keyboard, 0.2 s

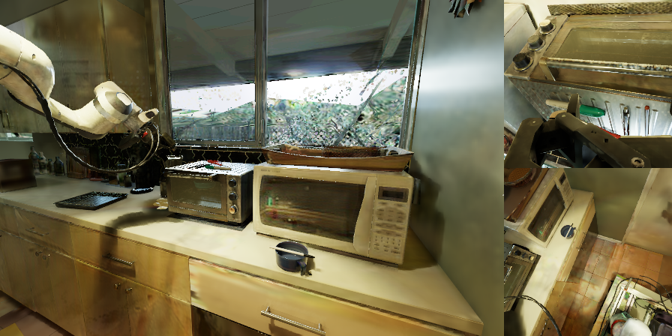R -342 107 870, 53 78 34, -80 31 52, 88. Camera 431, 0 17 99, 100 0 0

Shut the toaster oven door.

> a2 r3 s5 k1 x1
